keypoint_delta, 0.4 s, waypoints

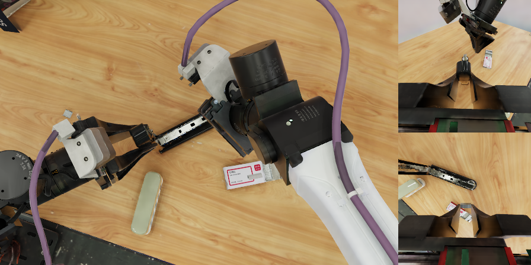R 60 675 126, -33 90 28, 67 2 74, 27. L -83 638 102, 88 15 46, 46 0 -89, 28. Camera 759, 0 99 17, 100 0 0

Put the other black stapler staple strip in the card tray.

R565521489463476462413474464 L500500500495500510506500489
